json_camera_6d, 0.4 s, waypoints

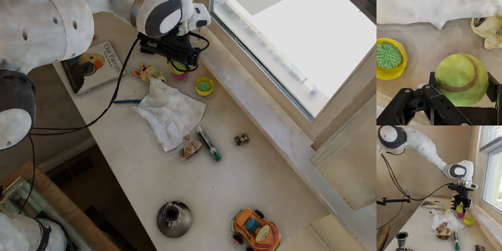R -29 -195 939, 1 45 89, -89 -40 21, 62. Camera 812, -1 -44 -90
{"arm": {"position": [-0.029, -0.195, 0.939], "rotation": [-0.451, 0.799, -0.397, -0.892, -0.399, 0.212], "gripper": 0.062}}

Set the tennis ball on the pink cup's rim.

{"arm": {"position": [-0.025, -0.198, 0.948], "rotation": [-0.434, 0.881, -0.189, -0.895, -0.396, 0.208], "gripper": 0.047}}
